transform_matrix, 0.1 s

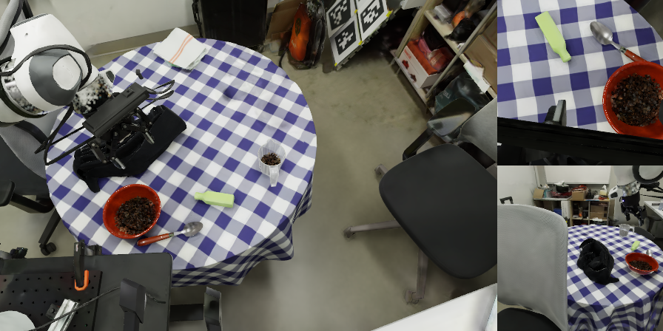R 406 -251 235, -30 -30 -91, -74 67 2, 87. Camera 11 -503 921, 46 -2 -89, -5 -100 0
matrix: -0.607 -0.738 -0.295 0.406 -0.675 0.674 -0.299 -0.251 0.420 0.018 -0.907 0.235; gripper: 0.087

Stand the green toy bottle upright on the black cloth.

matrix: -0.520 -0.803 -0.291 0.410 -0.709 0.596 -0.377 -0.281 0.476 0.011 -0.880 0.207
